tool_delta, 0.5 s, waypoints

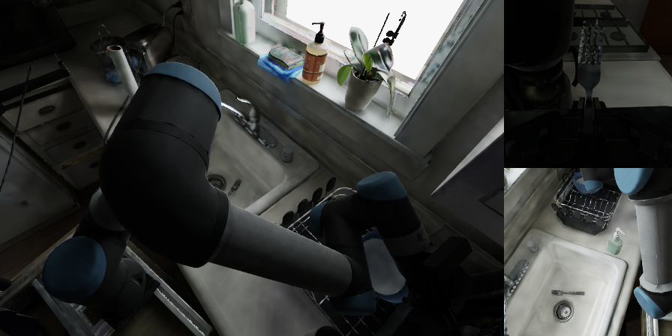R 375 552 51, 45 54 -71, -83 -3 -55, 9. Camera 744, 0 80 60, 100 0 0

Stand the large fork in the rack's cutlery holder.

R485500509501499500514
